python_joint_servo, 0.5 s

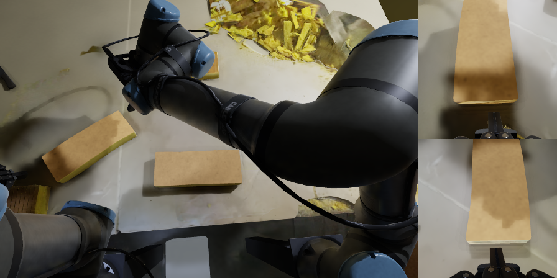R joints -44 -129 -81 -54 123 -78, 498 213 101, -33 47 -82, 82 57 0, 0. L joints -14 -81 -135 -76 65 136, 302 500 104, 32 -47 -82, -82 -57 0, 0. Camera 133 20 744, 35 -6 -93, -8 -100 3
right.servo_j([-0.774, -2.243, -1.414, -0.947, 2.146, -1.354])
right.gripper.move(0.000)
left.servo_j([-0.253, -1.420, -2.355, -1.329, 1.132, 2.365])
left.gripper.move(0.000)

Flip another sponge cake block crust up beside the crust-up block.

right.servo_j([-0.670, -2.282, -1.493, -0.841, 1.930, -1.263])
left.servo_j([-0.428, -1.494, -2.551, -0.853, 1.243, 2.134])
